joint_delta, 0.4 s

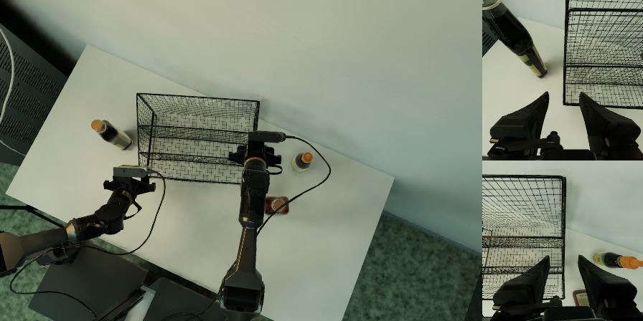R joints 17 117 -108 1 54 -4, 504 -130 207, 47 18 -86, 35 -94 0, 50. L joints -45 86 -48 50 50 -99, 300 168 152, 59 24 -77, 35 -93 -2, 50. Camera 316 -172 1250, 13 6 -99, 41 -91 0

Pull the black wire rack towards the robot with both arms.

R502554491499451502501 L555548520555418462499
